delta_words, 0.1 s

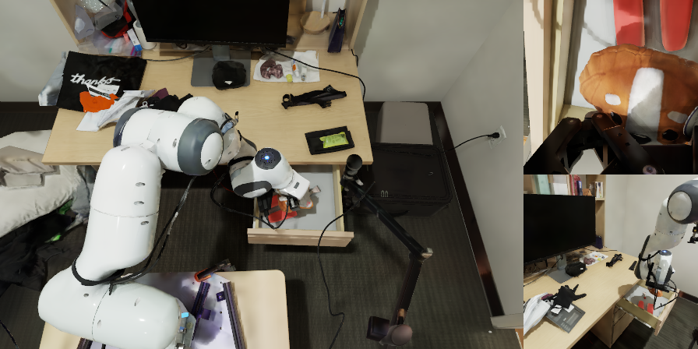R 119 1126 474, 30 95 5, -20 1 98, 60. Camera 1080, 0 89 45, 100 0 0

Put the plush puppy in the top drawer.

R right 37 down 38 away 3 tipaway 1 ccw 1 tipright 2 close 40
